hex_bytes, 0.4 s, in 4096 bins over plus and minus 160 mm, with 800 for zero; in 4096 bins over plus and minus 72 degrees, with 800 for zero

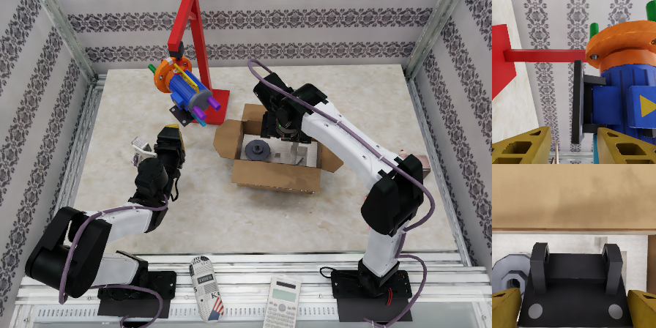R 93 758 520, 5 91 41, 99 1 -14, 72. L -199 759 529, 14 0 99, 0 -100 0, 29. Camera 956, -2 87 49, 100 2 0

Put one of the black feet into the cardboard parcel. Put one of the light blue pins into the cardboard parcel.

8008008008008008004508018047FF800800800AC6
